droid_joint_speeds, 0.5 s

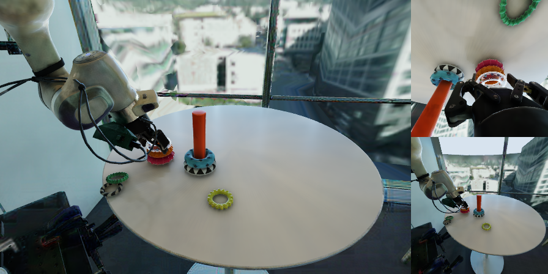R joints 7 13 14 -155 15 193 -12, 479 159 49, 40 14 -91, -33 95 0, 88. Camera 223 -436 420, 55 69 -47, 78 -63 -3

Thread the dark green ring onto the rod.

[-0.29, -0.47, 0.28, -0.20, -0.18, -0.41, 0.16, 0.00]
